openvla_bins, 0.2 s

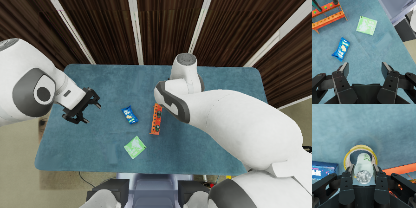R 103 -38 797, -1 37 93, -33 87 -35, 34. L -261 38 572, 18 48 86, -53 78 -33, 62. Camera 848, 0 -34 -94

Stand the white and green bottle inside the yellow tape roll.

128 130 132 128 128 128 0 111 138 123 135 118 131 187
